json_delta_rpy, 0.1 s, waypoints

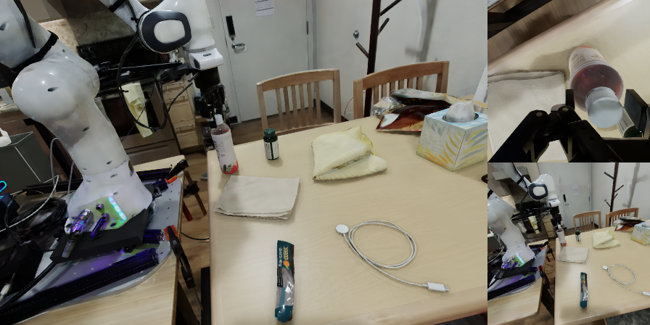R 295 159 191, 0 0 -100, 48 87 0, 55. Camera 298 -599 480, 6 85 -52, 97 -17 -17

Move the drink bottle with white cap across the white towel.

{"arm": {"rotation": {"roll": -0.4, "pitch": 0.4, "yaw": 0.5}, "grip": 0.02}}
